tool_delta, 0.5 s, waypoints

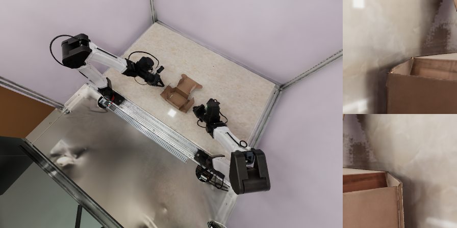R 150 757 274, -36 66 66, 52 73 -45, 0. L -61 758 438, 73 66 -15, 58 -72 -38, 0. Camera 819, 0 96 30, 100 0 0

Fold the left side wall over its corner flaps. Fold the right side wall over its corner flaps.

R503531527502499497500 L501470528497498504500
